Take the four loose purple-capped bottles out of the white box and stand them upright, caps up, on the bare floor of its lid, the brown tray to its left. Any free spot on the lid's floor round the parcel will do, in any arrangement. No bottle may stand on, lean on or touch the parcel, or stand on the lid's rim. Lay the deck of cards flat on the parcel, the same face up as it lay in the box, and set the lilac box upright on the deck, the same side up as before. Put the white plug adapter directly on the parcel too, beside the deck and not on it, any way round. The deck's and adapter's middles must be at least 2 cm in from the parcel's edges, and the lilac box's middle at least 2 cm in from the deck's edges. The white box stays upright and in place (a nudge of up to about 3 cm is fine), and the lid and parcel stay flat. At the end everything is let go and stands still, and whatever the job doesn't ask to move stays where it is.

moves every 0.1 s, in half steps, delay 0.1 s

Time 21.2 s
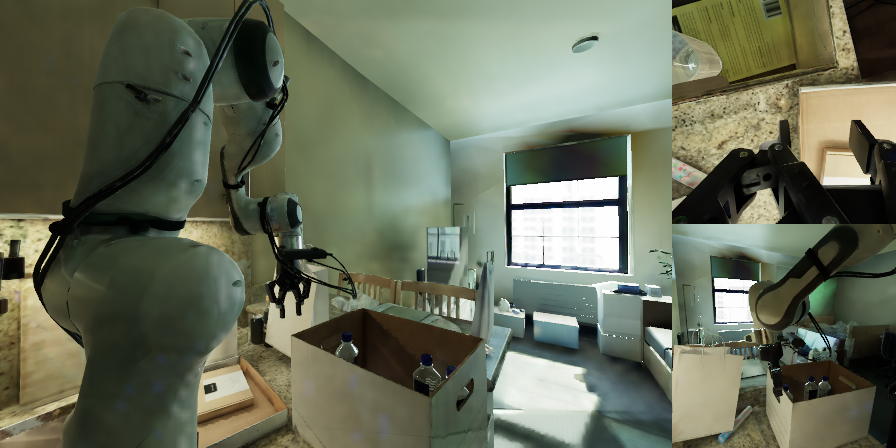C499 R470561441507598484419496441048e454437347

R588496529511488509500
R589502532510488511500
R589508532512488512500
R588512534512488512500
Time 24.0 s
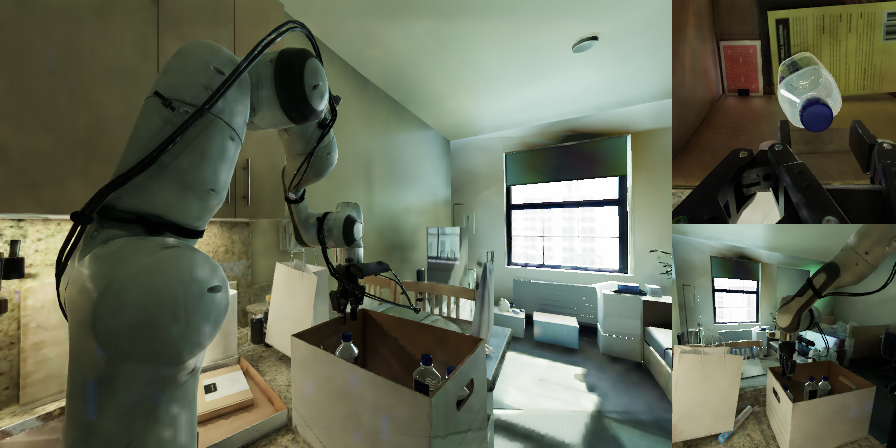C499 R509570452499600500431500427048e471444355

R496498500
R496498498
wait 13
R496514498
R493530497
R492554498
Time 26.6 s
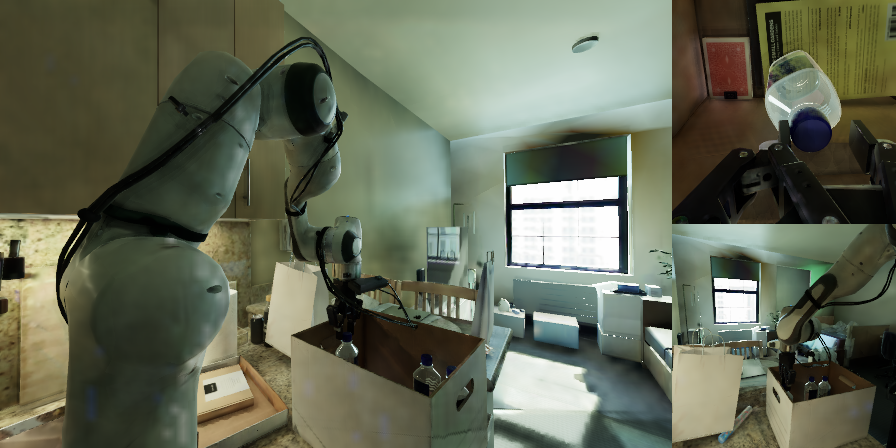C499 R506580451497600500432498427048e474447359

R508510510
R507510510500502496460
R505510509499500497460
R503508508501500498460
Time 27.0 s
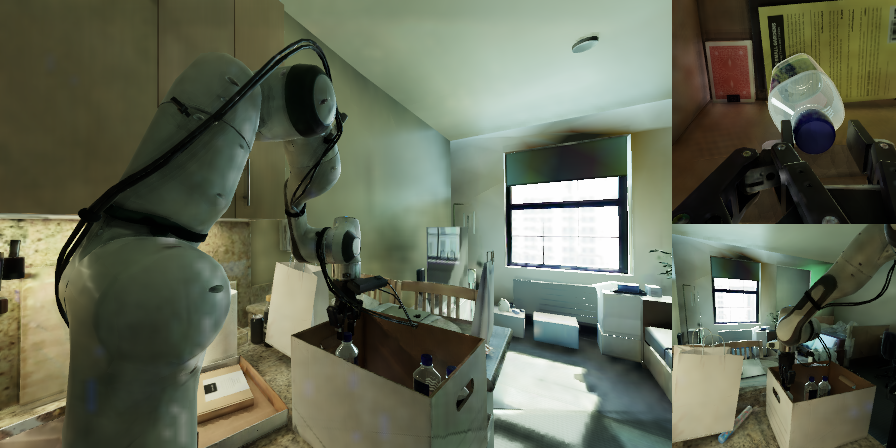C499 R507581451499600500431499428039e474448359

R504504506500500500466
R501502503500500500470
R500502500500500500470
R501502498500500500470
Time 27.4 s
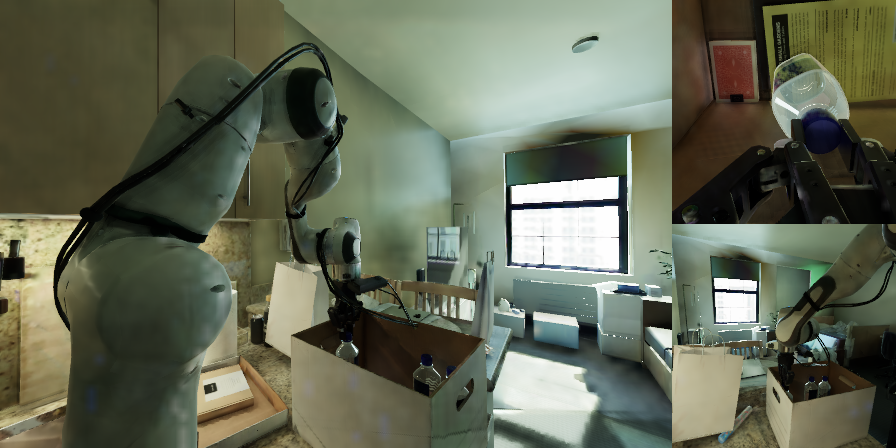C499 R507581452500600500431500428030e474448360

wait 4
R505488494
R509474489
R514452480495502496490
R518430471493502492490
R512404455483506484490
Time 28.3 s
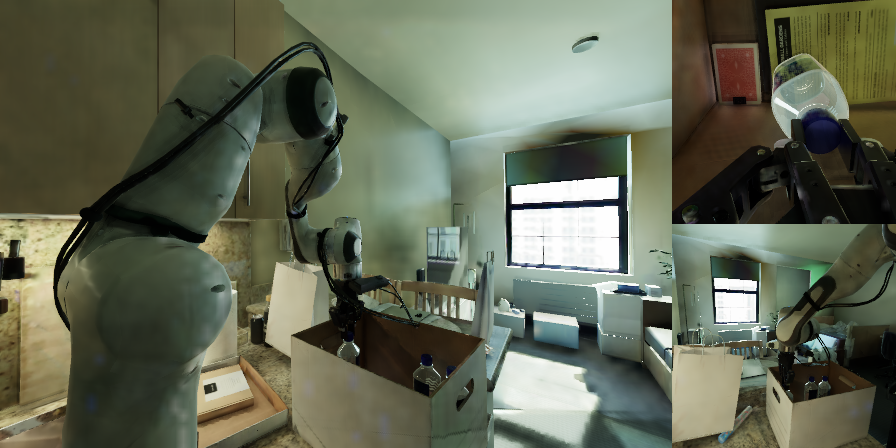C499 R509580452501600500431500428030e474448359

R504386443479510475490
R489380438473512468490
R474382437471514462490
R452380443470518460490
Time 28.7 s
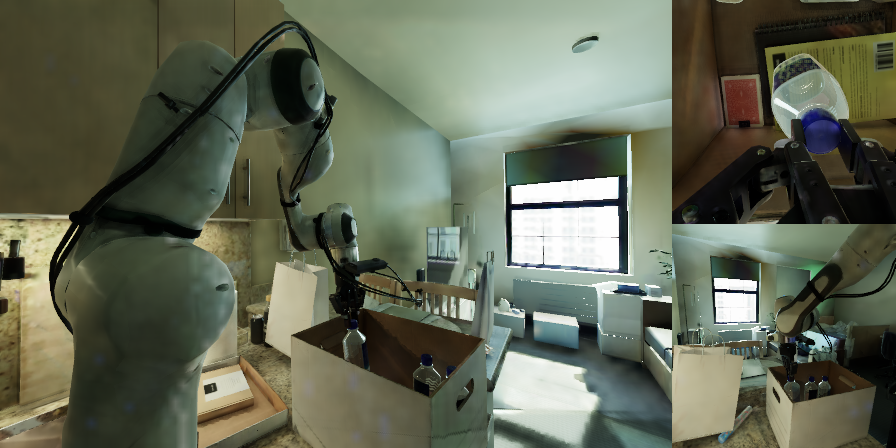C499 R511568446513599489428502431030e468444355

R439376450473520459490
R422370464478520461490
R410364476482520463490
R399364484486520467490
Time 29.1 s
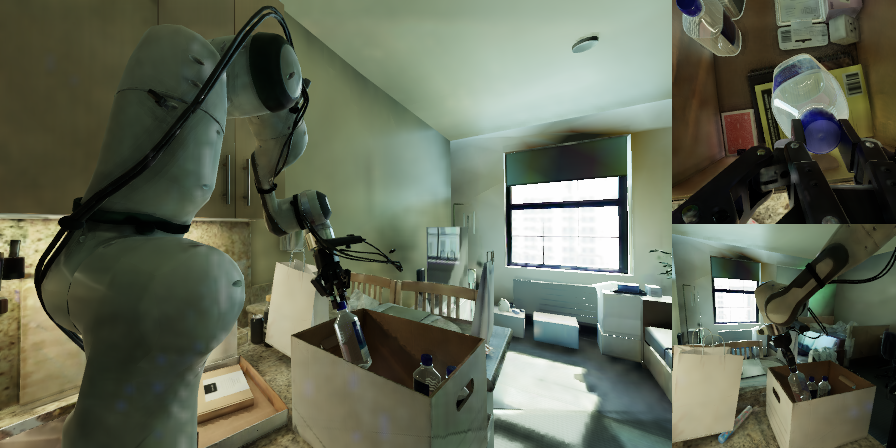C499 R502553442531592474423508437030e460440352

R394366491489518471490
R390378496493518477490
R389386497495518478490
R398406497497516483490
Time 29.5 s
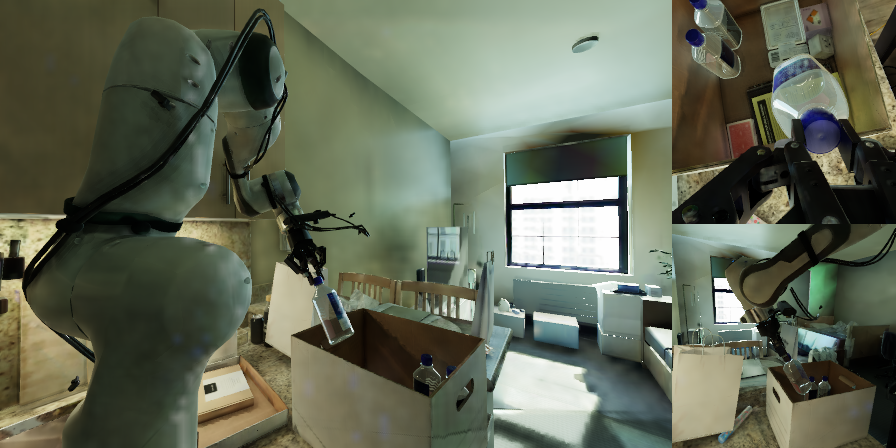C499 R487538442540586468420516443030e454439350

R405424496500514487490
R417438495500514491490
R415454494501514494490
R409466496501514498490
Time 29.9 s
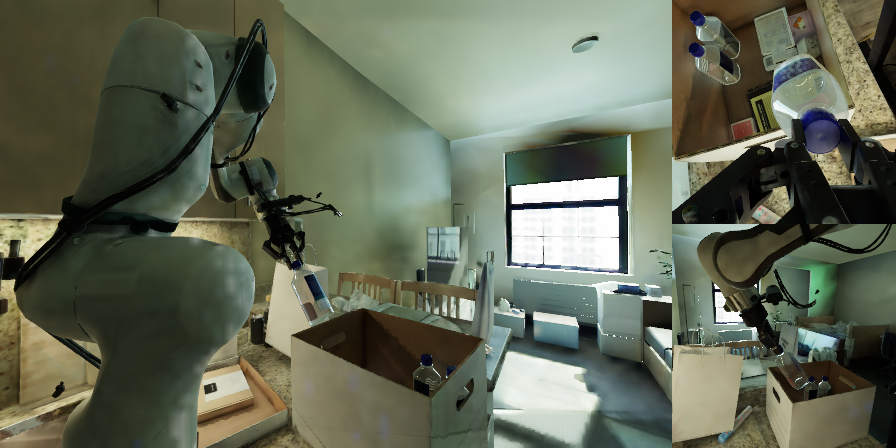C499 R471526443546583467418525449030e449439351

R405474496502514501490
R398486493505514504490
R394494491506514507490
R398500488506514507490
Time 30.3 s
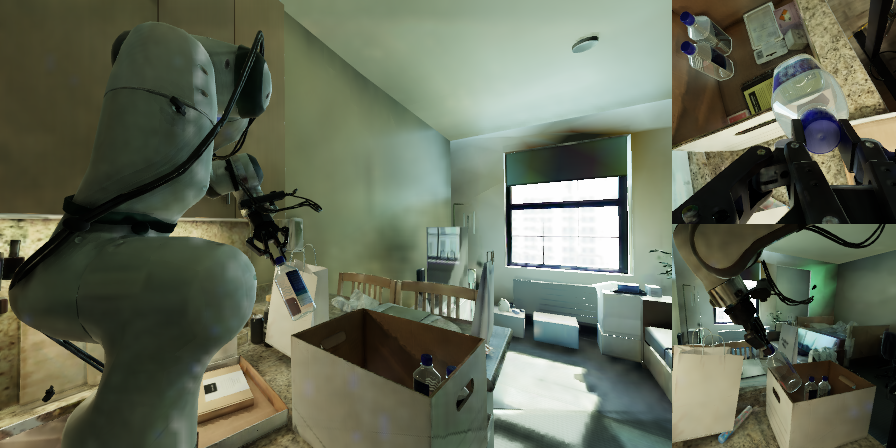C499 R458524445545583468415529455030e447439352

R398508488507514510490
R398514488508514510490
R400520492509514513490
R402526492511512514490
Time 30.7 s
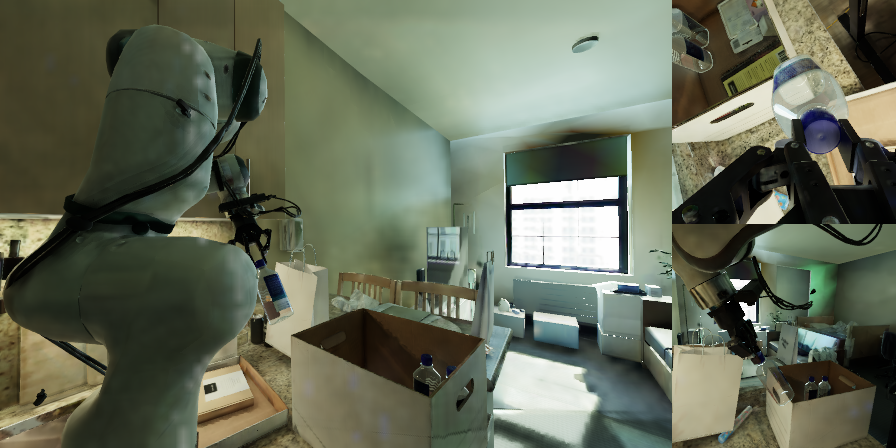C499 R443526445541586470412529462030e445440353

R403532491513512515490
R407536486513512515490
R409540482511512514490
R410542481511512514490
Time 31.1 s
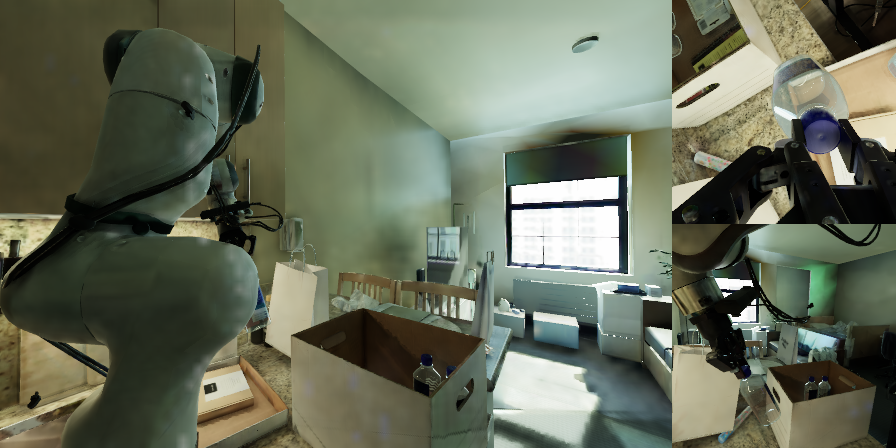C499 R430532447535590475409527470030e444440354

R412542481511512514490
R413544480512512517490
R413544480512512517490
R417544479512510517490
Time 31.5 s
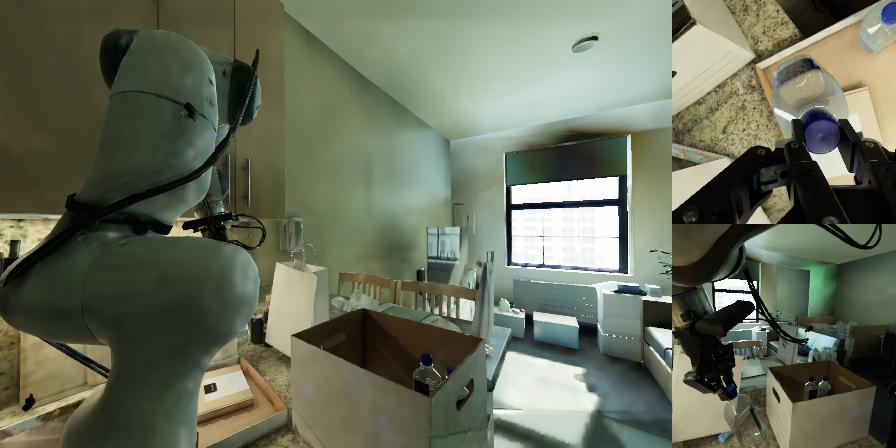C499 R417540447527594480405523477030e443440354

R417544479512510517490
R415546479512512517490
R418546478510512516490
R418548478510512516490
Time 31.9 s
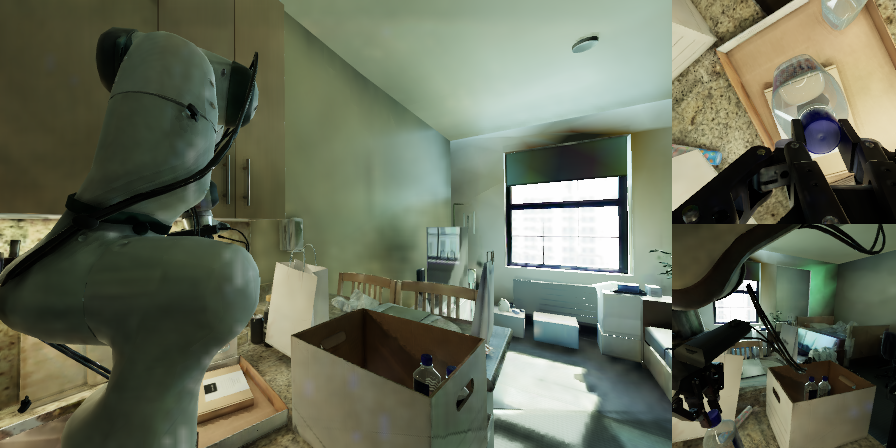C499 R406547447520597486403518482030e442440354

R420550478510512516490
R421548479510512516490
R423552480510512516490
R425554481510510518490
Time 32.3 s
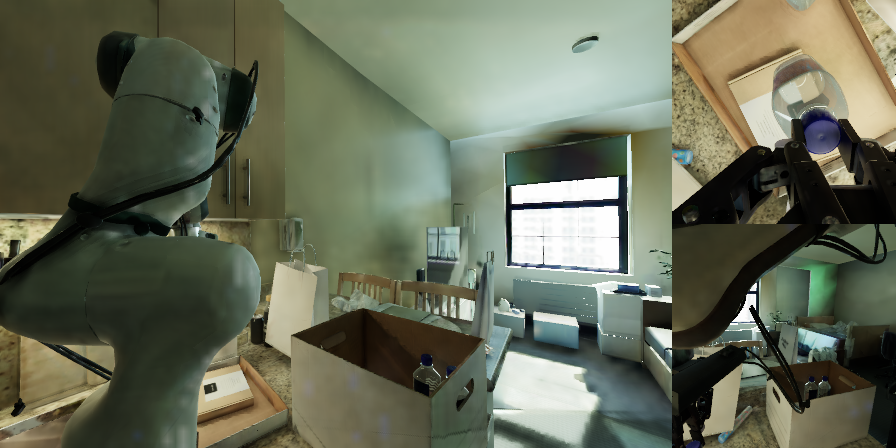C499 R393556447512599493401511489030e440442356

R430554481509510515490
R439562481507510514490
R446570484506508511490
R456572486507506510490
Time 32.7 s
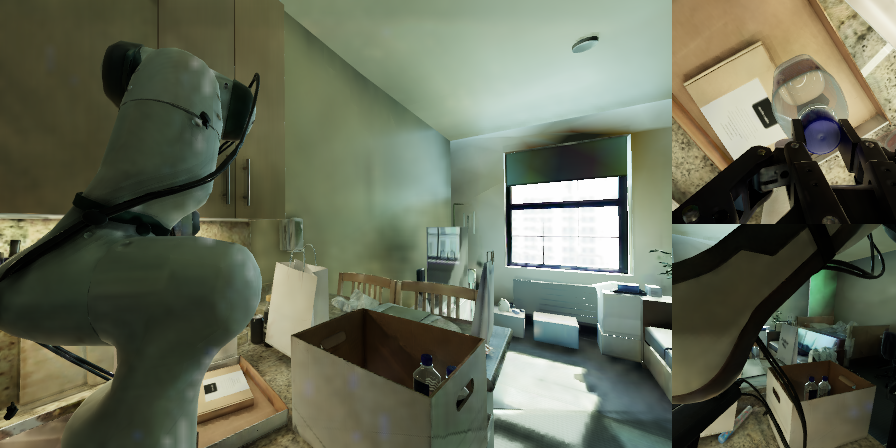C499 R383565446504600497400504494030e439443359

R474578490504504506490
R488576492
R498568495
R500554496
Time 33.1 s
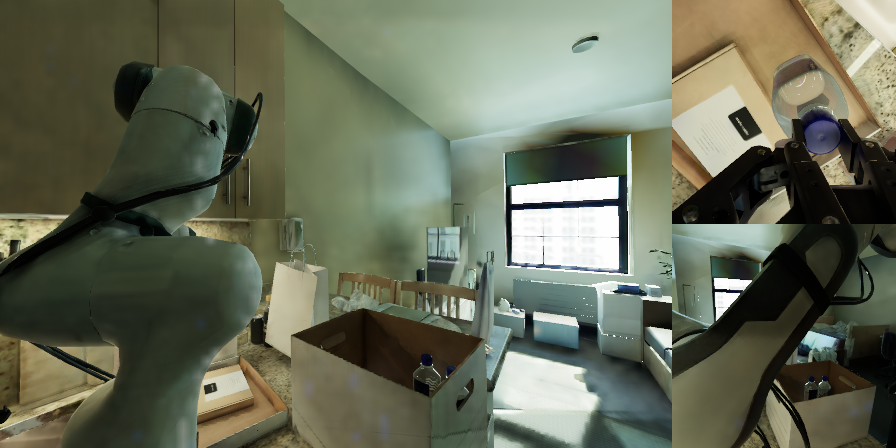C499 R377579445500600500400500497030e438448366

R500532496
R500522496
R501514498
R501512498
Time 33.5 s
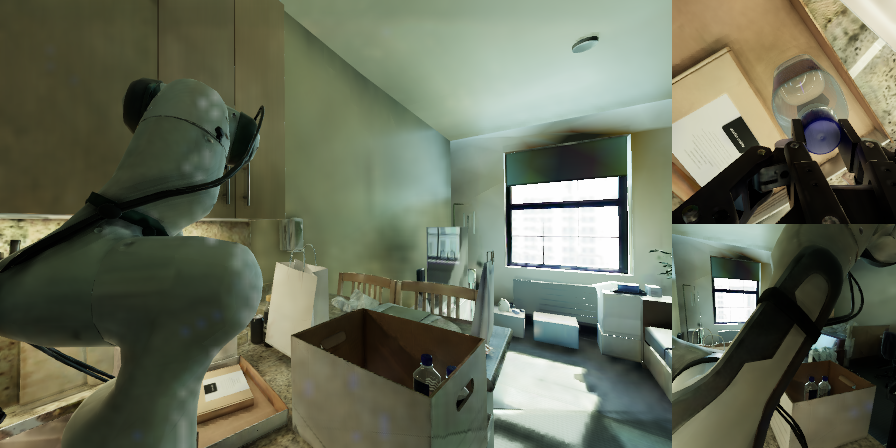C499 R377586444499600499400499497030e438451370

R501512498
R501510498
R503504499
R503504499
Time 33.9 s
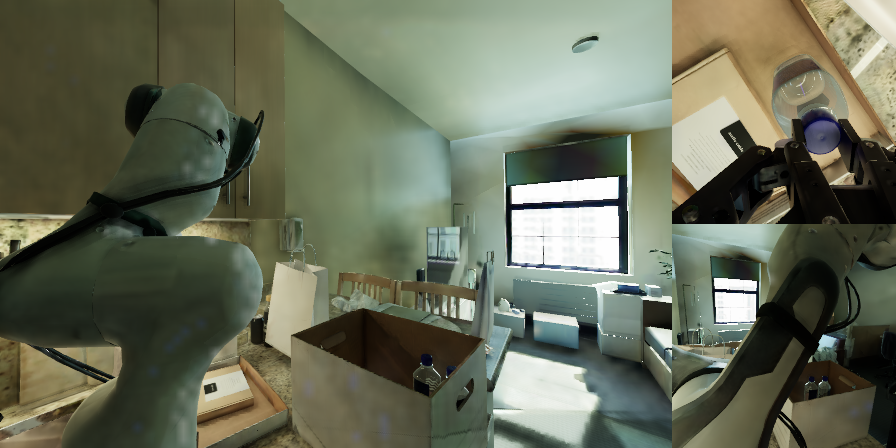C499 R377590444499600499400499497030e437453372

R502504501
R500502500
R500500500
R501502498
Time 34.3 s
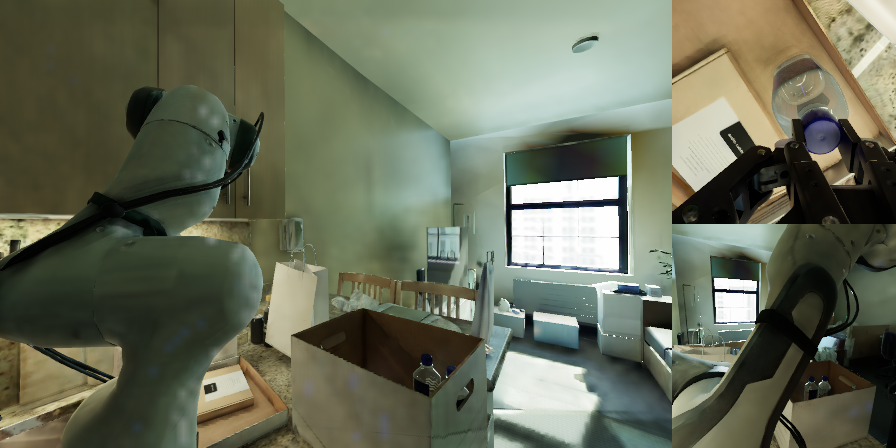C499 R377591444499600500400499497030e437453373

hold
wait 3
R501502498501502498518
R501502498501500498518
R501502498501500498518
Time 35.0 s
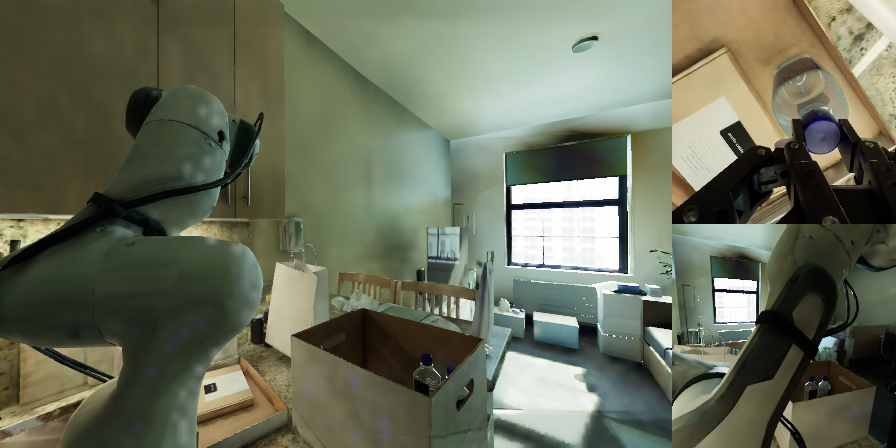C499 R377592444500600500400500497033e437454373

R501500498500500500511
R501494498
R502492501
R502490501
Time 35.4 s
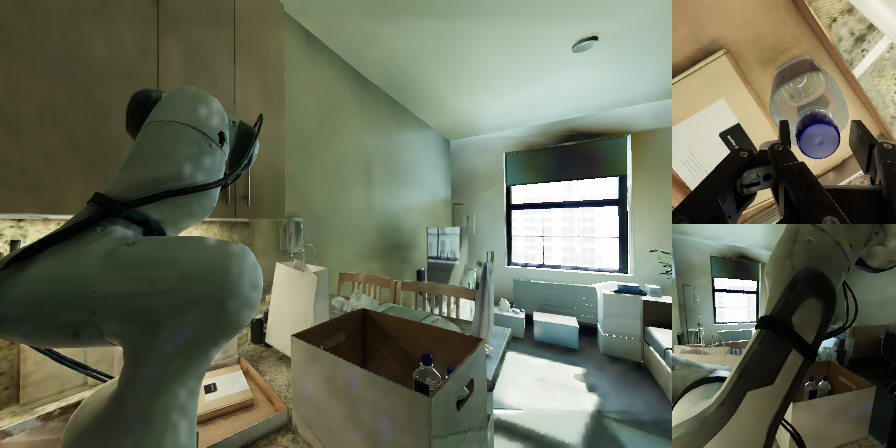C499 R377593444500600500400500497048e436454373

R502490501
R503492499
R503492499
R503492497
R503494497
R504482495
R507468494
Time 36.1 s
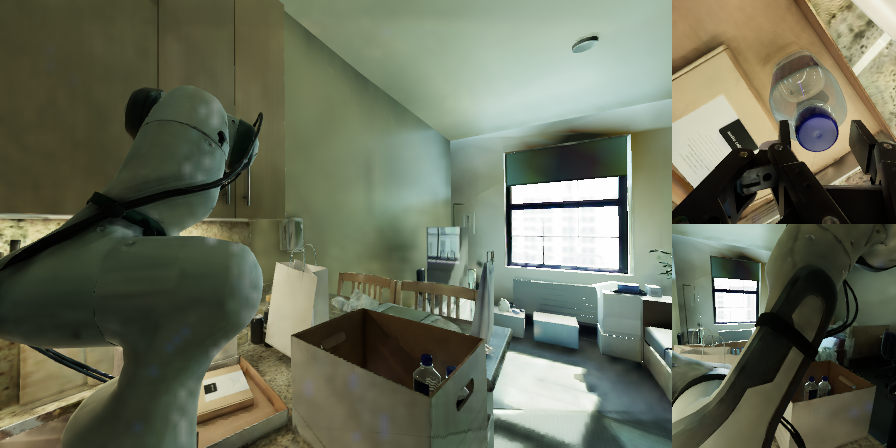C499 R377592445500600501400500497048e436453373

R520452494496502498500
R534438489496504498500
R558438489495504497500
R578442488495506497500
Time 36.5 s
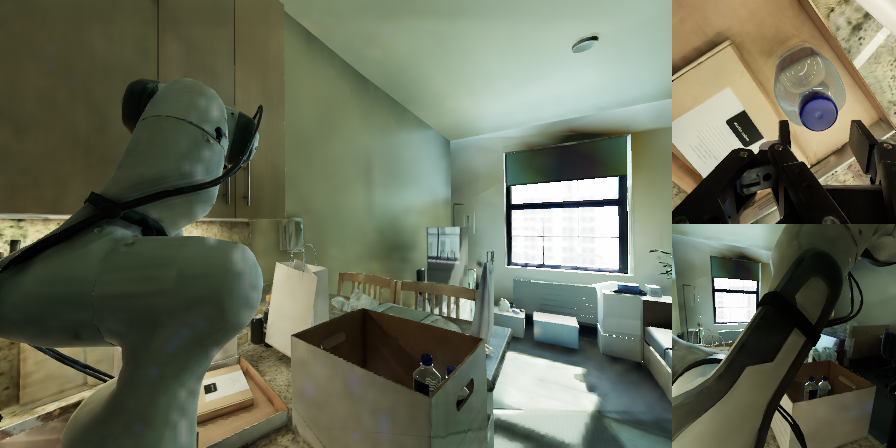C499 R379585446500600502400500500048e438451370

R575456486493504497500
R580466484492504498500
R583474483492504498500
R585478482492506498500
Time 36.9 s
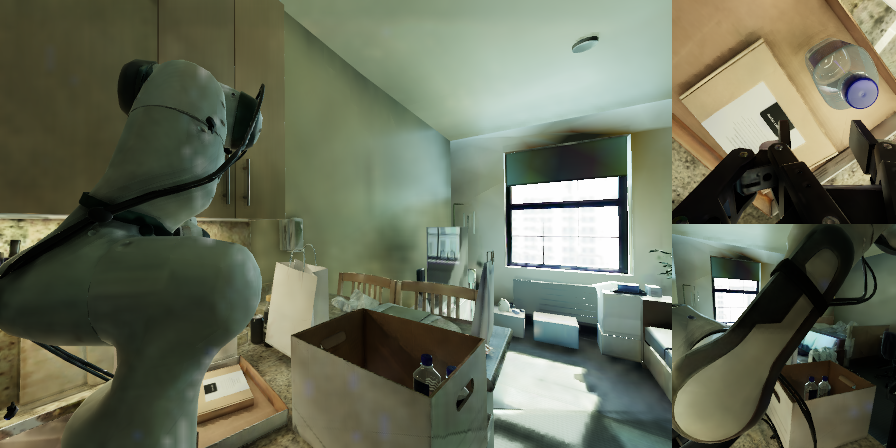C499 R390578447501600500400501505048e441446364

R591478485492506498500
R593476485494506499500
R590476486494506499500
R594476486495506497500
